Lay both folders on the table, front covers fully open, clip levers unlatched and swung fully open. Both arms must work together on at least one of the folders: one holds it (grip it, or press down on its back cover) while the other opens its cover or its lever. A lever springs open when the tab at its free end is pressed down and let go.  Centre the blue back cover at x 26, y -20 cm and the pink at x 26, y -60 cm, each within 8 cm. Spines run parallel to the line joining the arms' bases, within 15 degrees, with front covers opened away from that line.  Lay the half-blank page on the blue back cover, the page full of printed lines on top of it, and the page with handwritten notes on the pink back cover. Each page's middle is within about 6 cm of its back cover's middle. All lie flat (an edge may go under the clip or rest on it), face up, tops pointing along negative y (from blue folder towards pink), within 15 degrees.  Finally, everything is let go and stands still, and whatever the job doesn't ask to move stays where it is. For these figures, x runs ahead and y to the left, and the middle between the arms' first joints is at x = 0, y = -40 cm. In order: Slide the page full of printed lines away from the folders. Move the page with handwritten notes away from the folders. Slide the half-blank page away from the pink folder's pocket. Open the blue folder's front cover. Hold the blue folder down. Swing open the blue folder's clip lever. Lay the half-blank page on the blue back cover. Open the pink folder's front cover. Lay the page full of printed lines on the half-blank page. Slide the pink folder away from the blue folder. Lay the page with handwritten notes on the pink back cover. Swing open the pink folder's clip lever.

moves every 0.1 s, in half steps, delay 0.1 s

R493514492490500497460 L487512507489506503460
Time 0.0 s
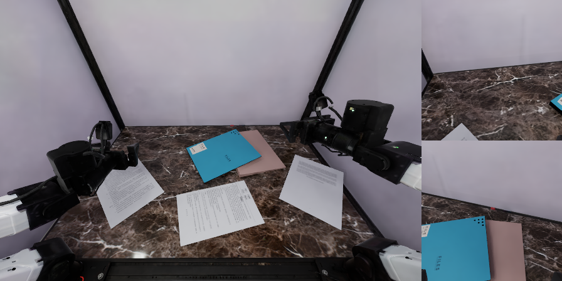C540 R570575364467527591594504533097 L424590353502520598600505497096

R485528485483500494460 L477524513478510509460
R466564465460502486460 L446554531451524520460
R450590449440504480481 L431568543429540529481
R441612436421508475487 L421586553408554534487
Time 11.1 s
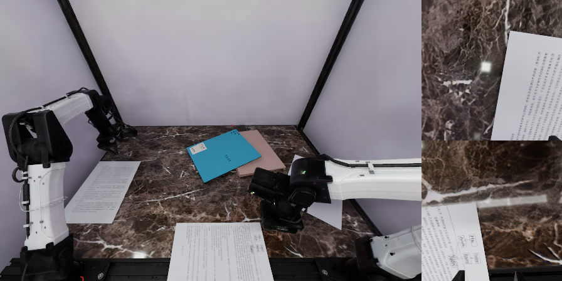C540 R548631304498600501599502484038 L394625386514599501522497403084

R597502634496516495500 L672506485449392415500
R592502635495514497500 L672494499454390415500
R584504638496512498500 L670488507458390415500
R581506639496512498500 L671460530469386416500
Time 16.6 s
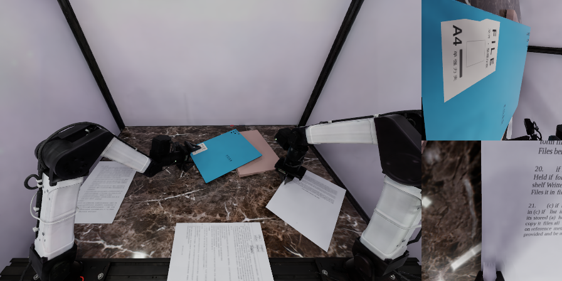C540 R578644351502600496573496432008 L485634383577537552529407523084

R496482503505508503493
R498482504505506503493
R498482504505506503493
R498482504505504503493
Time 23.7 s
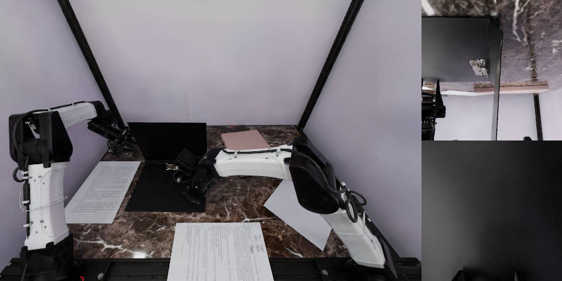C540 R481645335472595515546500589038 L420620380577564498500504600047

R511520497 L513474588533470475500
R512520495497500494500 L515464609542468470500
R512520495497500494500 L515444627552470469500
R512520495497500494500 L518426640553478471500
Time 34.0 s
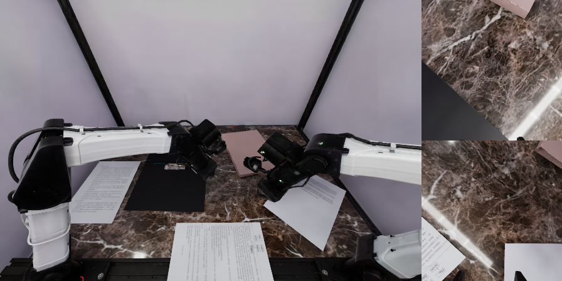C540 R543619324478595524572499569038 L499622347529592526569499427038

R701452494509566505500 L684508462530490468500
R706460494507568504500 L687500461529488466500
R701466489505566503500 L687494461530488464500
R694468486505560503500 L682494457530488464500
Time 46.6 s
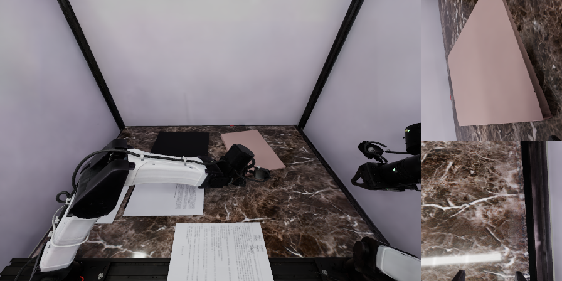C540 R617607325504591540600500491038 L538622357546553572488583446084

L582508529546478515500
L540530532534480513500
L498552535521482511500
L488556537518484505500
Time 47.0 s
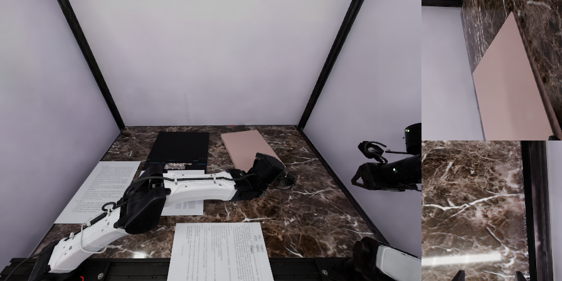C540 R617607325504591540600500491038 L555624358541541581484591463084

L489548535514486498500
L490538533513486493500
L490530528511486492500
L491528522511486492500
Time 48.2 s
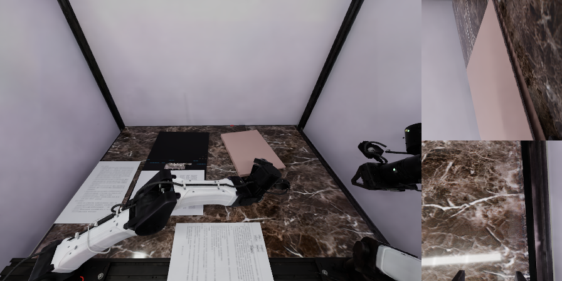C540 R617607325504591540600500491038 L554633361537538585482593466084

L497494510505494496500
L501484507503498495500
L503486504
L505488503
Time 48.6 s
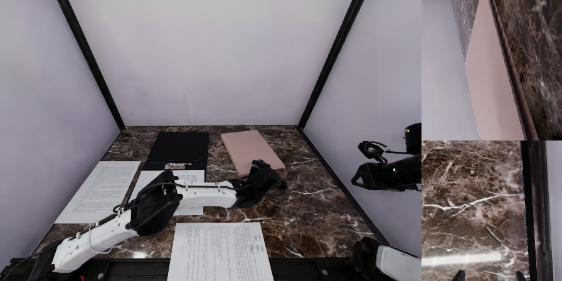C540 R617607325504591540600500491038 L553635362535536587484593468084

L505490498
L505490498
L506492497
L506490497
L505492498
L505492498
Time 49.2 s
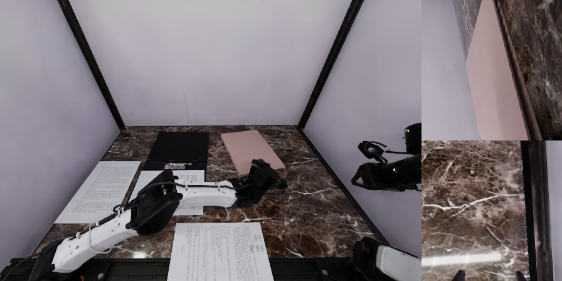C540 R617607325504591540600500491038 L553635363535535587484593468084

L504496497
L502500496
hold
hold
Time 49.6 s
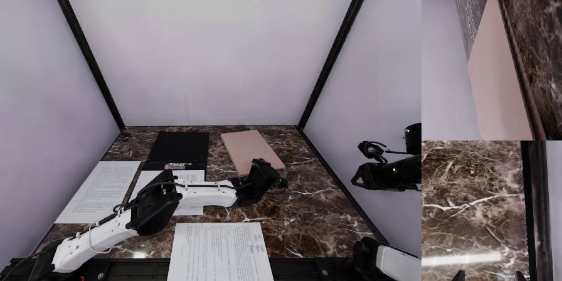C540 R617607325504591540600500491038 L553634363535535587485594468084

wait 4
L494498508501498498500
L489496517501496498500
L484496526501494498500
L480496535501492498500
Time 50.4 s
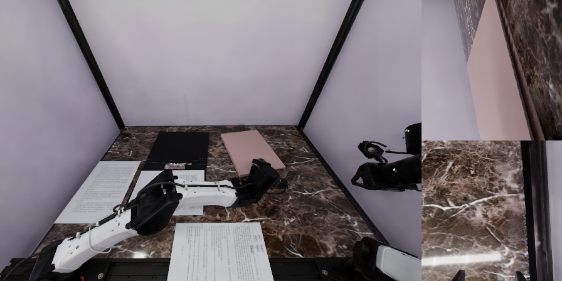C540 R617607325504591540600500491038 L553634363536535586485593468084

L477500535500492500500
L476502533499492502500
L477504527498494504500
L478504525498494504500
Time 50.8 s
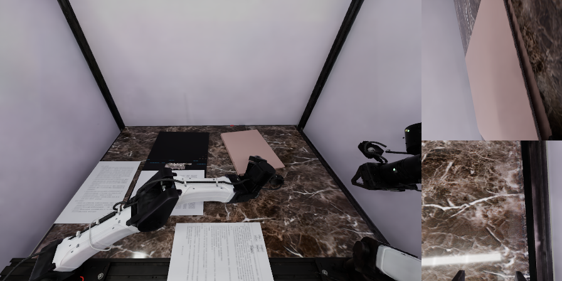C540 R617607325504591540600500491038 L550634367532536587485593467084

L478504525499494502500
L477502527499494502500
L483500520499494502500
L485500515
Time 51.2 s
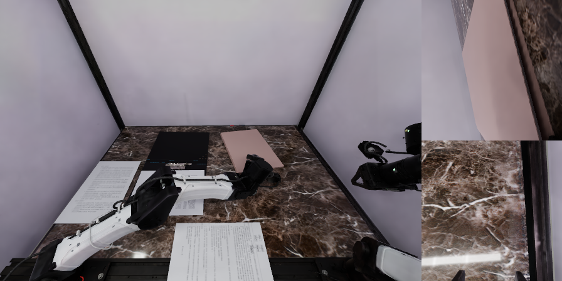C540 R617607325504591540600500491038 L548635370531537588484593466084

L488500510
L491500509
L491500509
L491500509
L491500509
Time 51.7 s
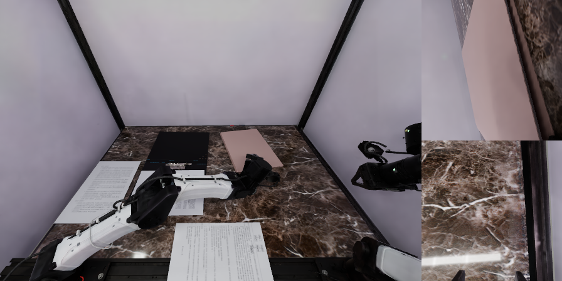C540 R617607325504591541600500491038 L548635371530537588484593466084

L492500507
L493500505
L496500503
hold
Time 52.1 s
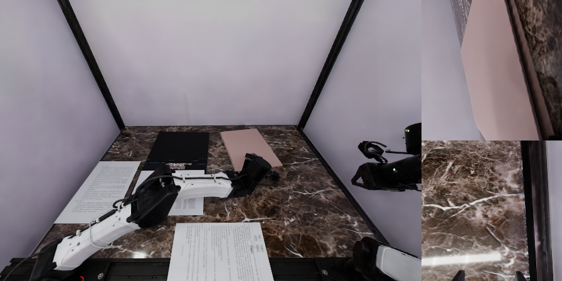C540 R617607325504591541600500491038 L547635371529538588484592465084

hold
L495500506
L491498509503496499500
L489500512
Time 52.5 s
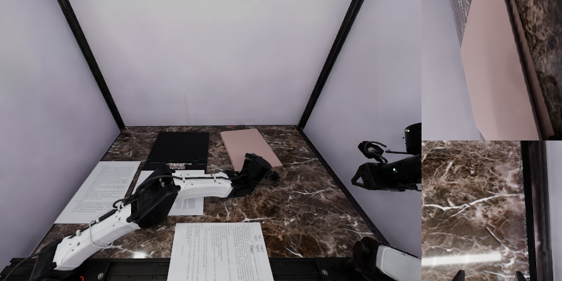C540 R617607325504591541600500491038 L547635372529538588484592465084

L489500512
L494484508
L496468503
L492462503503496499500
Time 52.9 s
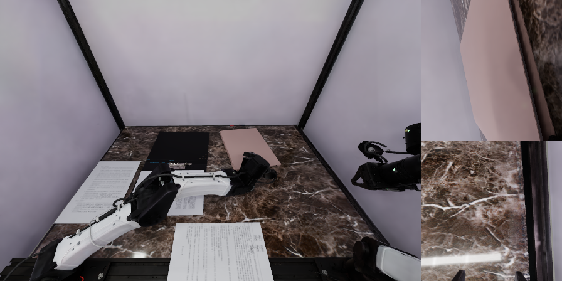C540 R617607325504591541600500491038 L545635374527538588485592465084

L482454504503494499500
L463454515504488497500
L446456522505482494500
L435456530506478492500
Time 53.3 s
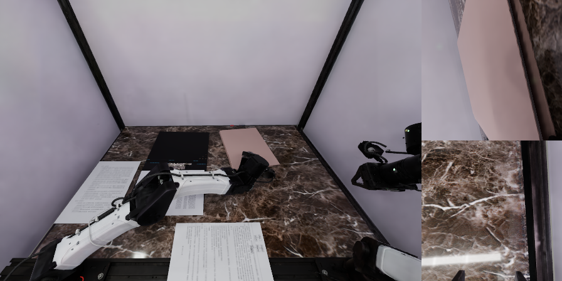C540 R617607325504591541600500491038 L542635375524539589483592464084

L435454534508476488500
L450458531510478485500
L463464524510482485500
L483472511508488484500
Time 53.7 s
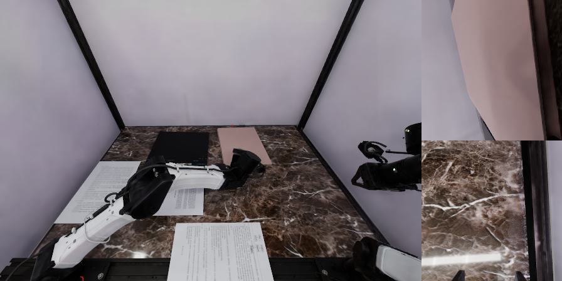C540 R617607325504591541600500491038 L532635380514539591486592463084

L495480502507494486500
L501484498506498488500
L504488497506500489500
L505486496505500491500
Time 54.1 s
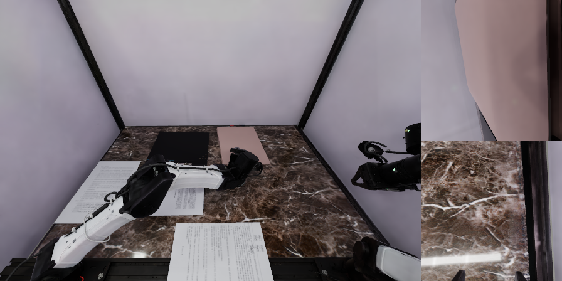C540 R617607325504591541600500491038 L530635381511537592490593464084

L505486496504500493500
L505488496504500493500
L505486496504500493500
L505488496504502493500
L505488496503502495500
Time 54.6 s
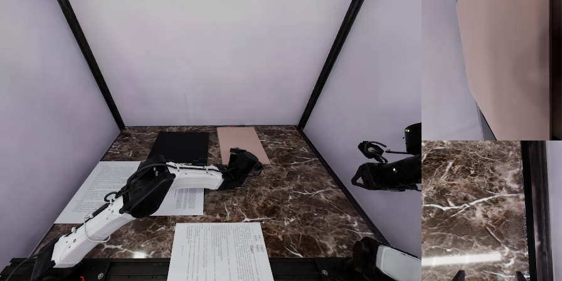C540 R617607325504591541600500491038 L530635381511536593491593465084

L505488494
L506488497
L506488497
L503488499
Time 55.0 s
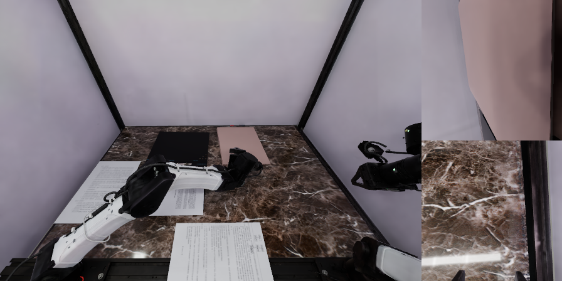C540 R617607325504591541600500491038 L530635381511535593493594466084

L503488499
L503490499
L504492500
L504492500
L504492502
L504492502
L502492501
L503492499
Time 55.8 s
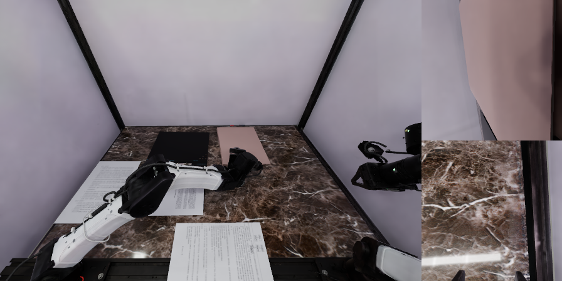C540 R617607325504591541600500491038 L530635381512535593493594465084

L502492501
L502494501
hold
hold
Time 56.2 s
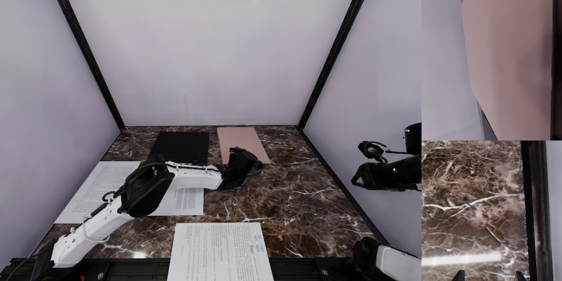C540 R617607325504591541600500491038 L530634381512535593493594466084

hold
L498504499499500502500
L496510500497500505500
L490512502496498507500
L486512506496498507500
L486510509497496505500
L487506511
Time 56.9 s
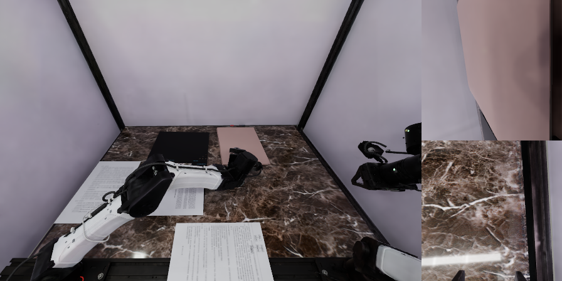C540 R617607325504591541600500491038 L530635381511536592491593464084

L485504515
L484502519
L485504515
L490502511
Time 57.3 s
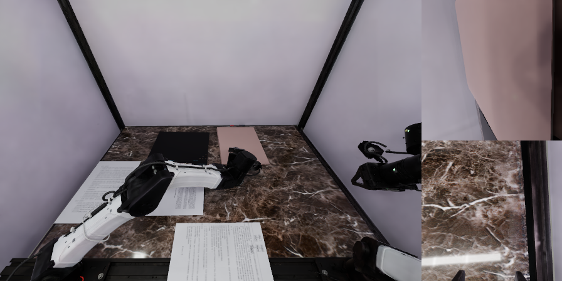C540 R617607325504591541600500491038 L528635382510537592491593464084

L493502505
L496504503
L496502503
L496504503
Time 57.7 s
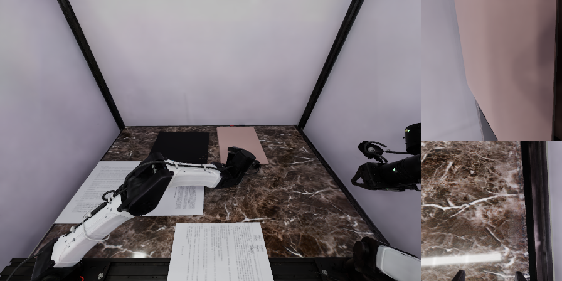C540 R617607325504591541600500491038 L527635383510537592491593464084

L496502503
L496504503
L496502503
L497502501
L497504501
L498504499
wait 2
L490496497508488472460
L481490493515478445460
L473478491524466414460
L473458491534456391460
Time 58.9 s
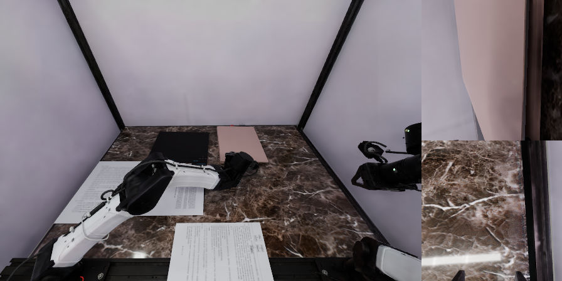C540 R617607325504591541600500491038 L526637383510536593495593464046

L472442492540450374460
L473434491543448365479
L474452484538456378494
L474480480530464398495
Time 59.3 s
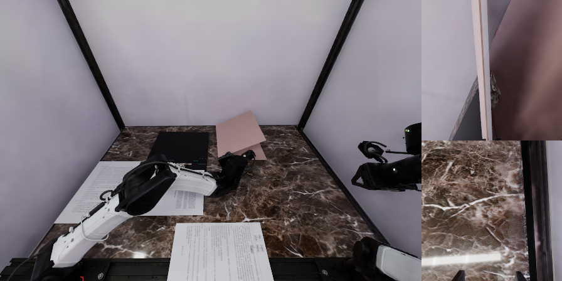C540 R617607325504591541600500491038 L521631383503519598544588482006

L476506476518478417500
L474524475510490429500
L473536479503504438500
L474520484500514439496
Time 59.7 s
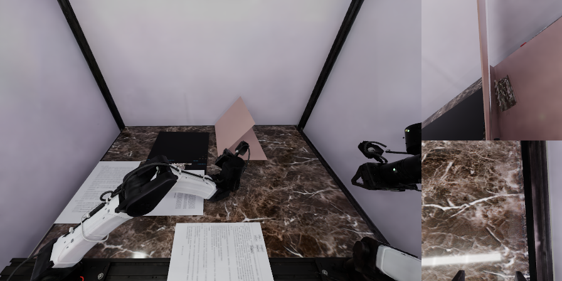C540 R617607325504591541600500491038 L517626382495508600580560499004

L480498492499526436496
L488498496496536437496
L496502503494548438496
L505506503493556440496
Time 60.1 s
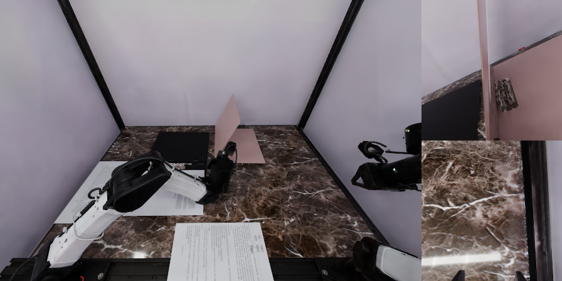C540 R617607325504591541600500491038 L510625380504508600592539493004

L512508502489566443496
L521510499486572445496
L525512499482578448496
L530512498478584451497
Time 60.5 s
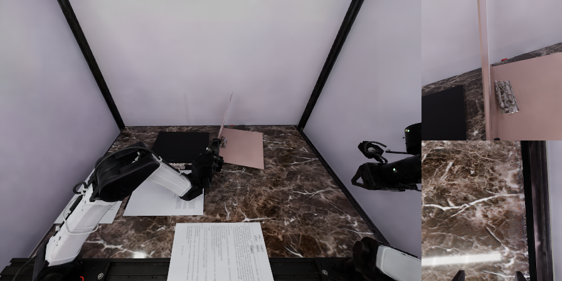C540 R617607325504591541600500491038 L505625384527509596595515472004

L536514496475588453496
L539516493471590456497
L544516489468592461497
L547518484466592465496
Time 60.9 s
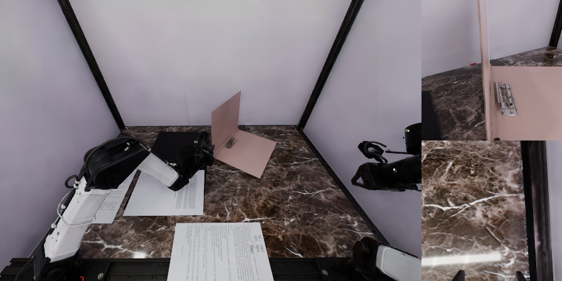C540 R617607325504591541600500491038 L503625390557509582582491444004

L551520484465592468496
L555522486463592472497
L552532486463588476497
L547546484460586482497
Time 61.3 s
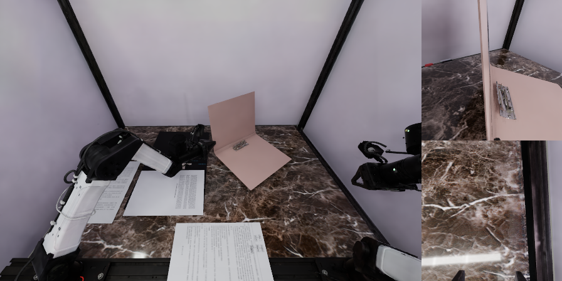C540 R617607325504591541600500491038 L505623394583507555555471421004

L542552479460580486497
L541554476460576491497
L536554474460570495497
L532554474461564498497
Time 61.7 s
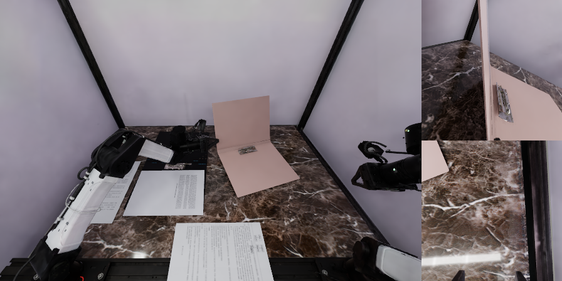C540 R617607325504591541600500491038 L510623397596505526525456414004

L525556474462556500497
L519560476463548501497
L514570478465538502497
L511576479469530504497
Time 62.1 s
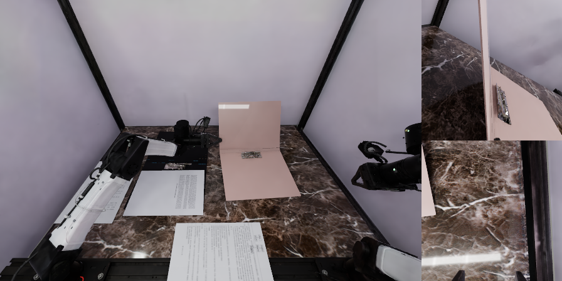C540 R617607325504591541600500491038 L513623398600504503505446416004

L507572479473522504497
L504562479479516505497
L503552481485512503497
L501544485490510502497
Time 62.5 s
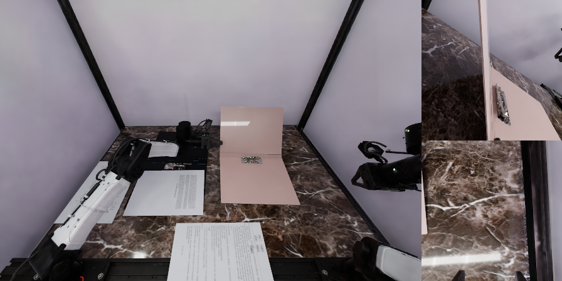C540 R617607325504591541600500491038 L514627397600505496499439421004

L502542488492510503497
L502542488493508501497
L502540488495508502497
L501534489495504502497
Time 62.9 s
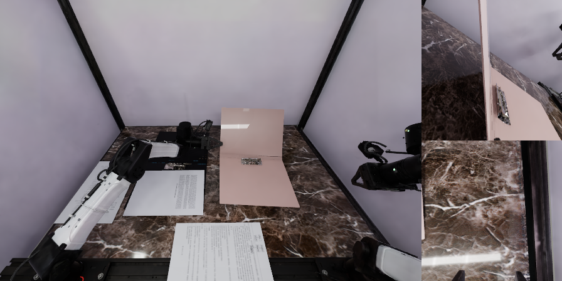C540 R617607325504591541600500491038 L514630396600505493498437422004

L501516494
L503508495
L502506496
L501506498
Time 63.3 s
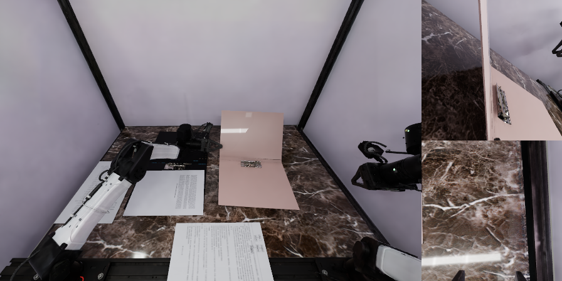C540 R617607325504591541600500491038 L514632396600505492497436423004

L500506500
L501506498
L501506498
L500506500
L499506502
L500506500
L500504500
L500504500
L497504501
L500504500
L501504503499496502535
L501504507499492502535
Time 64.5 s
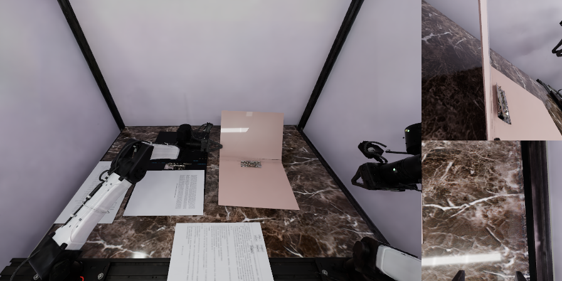C540 R617607325504591541600500491038 L514632395600505492497436423007

L499502515499482502528
L500500527499470502500
L495488536500464500500
L490482545497458501500
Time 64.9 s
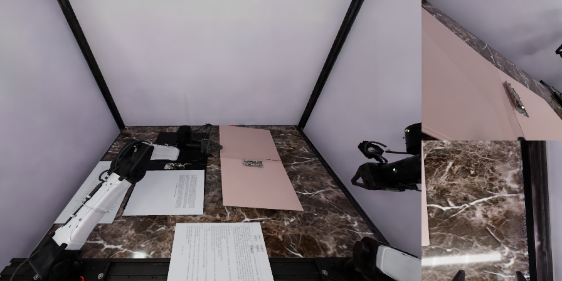C540 R617607325504591541600500491038 L514633396600505494498437422038

L468464549495466502500
L447446554495474502500
R483504498498490499500 L430422545493476501500
R467508499498482499500 L411398542496472500500
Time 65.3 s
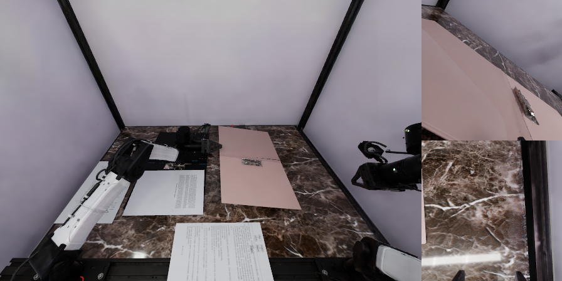C540 R617607325504591541600500491038 L513633398600506505507437422038

R427518494495462497500 L396374523497462505500
R395528489491446495500 L396352509503456508500
R368542481486432493500 L378358488497444537500
R361548478481430493500 L360374479489434564500
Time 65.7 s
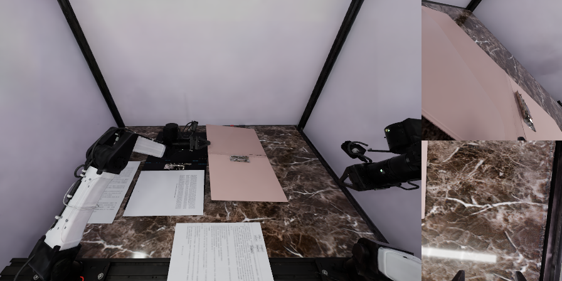C540 R605608326495592540599498515038 L496628399597516520525429434038

R361550478480432492500 L336408469477426592500
R365550482480434490500 L314446464466420609500
R368550486485438490500 L295496452450416618500
R367548487488440489500 L281540436434412623500
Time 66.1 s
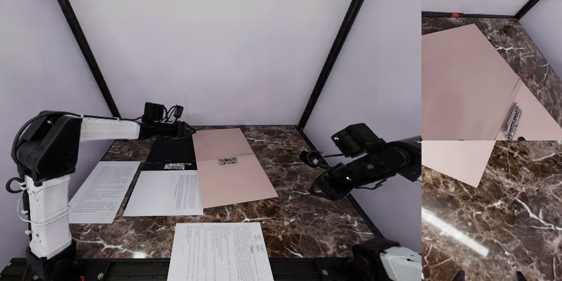C540 R580614321483595526582499557038 L477609396575549545566441454038

R360540488493440492500 L276552432429406612500
R353530489498440495500 L274544424431402599500
R341522490504440497500 L279536431440390573500
R333520488505442498500 L288538440449382555500
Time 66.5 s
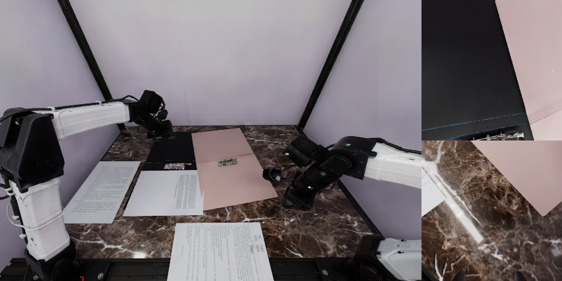C540 R558623316483598509555502583038 L451614390523587543597474500038

R334522482505442498500 L290550452460370533500
R337522481505442498500 L301554462471362521500
R340524478505442498500 L315546470481360510500
R341524476505440498500 L328538476488358505500
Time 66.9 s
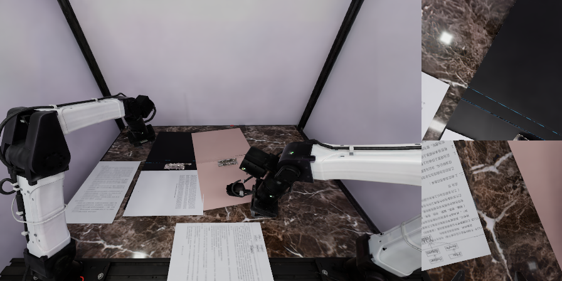C540 R532628311484599502526502596038 L423623384489596525582494557038

R380532480503452499500 L337534479491360504500
R419538487503464499500 L344532480493362505500
R469544495503480499500 L374536478493388505500
R486542502502490501500 L405538475494412508500
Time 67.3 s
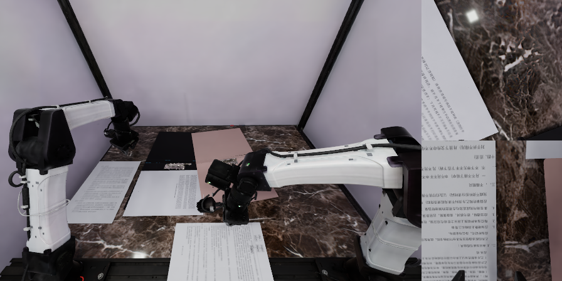C540 R514634308485599500504501600038 L402630384481597511537497593038

R491542504503494504500 L446540474494446508500
R499548502 L473540482497468510500
R506552497 L488538485497484510500
R506548497 L489544486497490510500
